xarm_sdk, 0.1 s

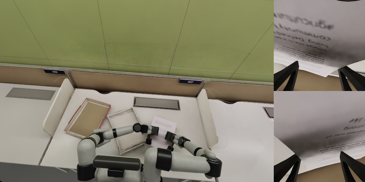R 337 -340 108, 46 11 -88, 24 94 24, 68. L 382 -197 113, 38 -30 -87, 22 95 -23, 68. Camera -113 -68 1244, 63 3 -78, 8 -100 2
right.set_servo_cartesian([337.5, -340.0, 107.9, 164.5, 23.9, 159.4])
right.set_gripper_position(643)
left.set_servo_cartesian([381.8, -196.8, 112.6, -165.2, 25.2, 173.1])
left.set_gripper_position(643)

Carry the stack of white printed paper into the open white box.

right.set_servo_cartesian([358.5, -287.4, 122.5, 160.4, 25.1, 164.2])
right.set_gripper_position(630)
left.set_servo_cartesian([369.8, -195.5, 135.8, -160.3, 25.2, 176.9])
left.set_gripper_position(630)
